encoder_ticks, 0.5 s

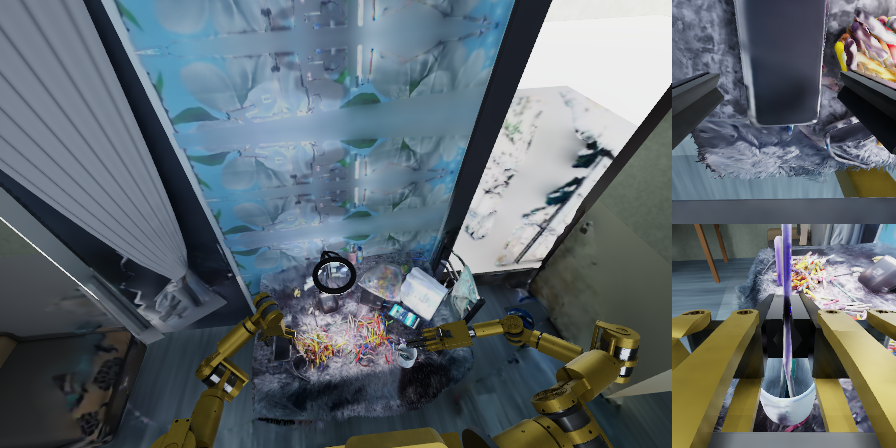R joints -74 13 44 -102 149 42 -100, 376 -218 167, 7 91 -40, 100 -8 -1, 5. L joints 28 73 -40 -76 -53 111 -56, 476 314 61, 0 1 -100, -4 -100 -1, 88. Camera -58 78 1318, 70 -4 -71, -9 -99 -3
1211,2202,2552,891,3744,2528,915,5,2367,2880,1592,1186,1443,3311,1413,88

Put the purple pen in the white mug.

1187,2242,2549,941,3738,2539,873,0,2367,2880,1592,1186,1443,3311,1413,87
